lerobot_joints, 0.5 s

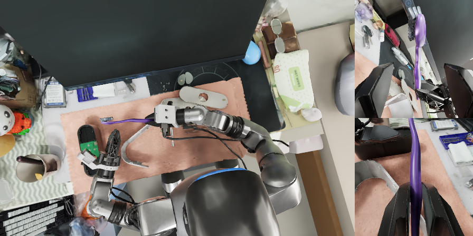R joints -42 -14 42 -13 28 40 22, 226 132 105, 14 92 -37, 98 -18 -7, 12. L joints 9 19 63 -16 -89 78 -22, 206 232 135, 90 -44 1, -18 -35 92, 53. Camera 165 55 750, 8 -2 -100, -22 -98 0
{"right_j1.pos": -42.0, "right_j2.pos": -13.6, "right_j3.pos": 42.3, "right_j4.pos": -12.5, "right_j5.pos": 28.4, "right_j6.pos": 39.6, "right_j7.pos": 21.8, "right_grip.pos": 15, "left_j1.pos": 8.8, "left_j2.pos": 18.6, "left_j3.pos": 62.7, "left_j4.pos": -15.9, "left_j5.pos": -88.7, "left_j6.pos": 77.8, "left_j7.pos": -21.7, "left_grip.pos": 65}

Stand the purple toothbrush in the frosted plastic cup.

{"right_j1.pos": -42.6, "right_j2.pos": -13.5, "right_j3.pos": 42.2, "right_j4.pos": -12.4, "right_j5.pos": 28.5, "right_j6.pos": 38.9, "right_j7.pos": 22.1, "right_grip.pos": 0, "left_j1.pos": 8.7, "left_j2.pos": 18.5, "left_j3.pos": 62.5, "left_j4.pos": -15.7, "left_j5.pos": -88.9, "left_j6.pos": 77.8, "left_j7.pos": -21.8, "left_grip.pos": 66}
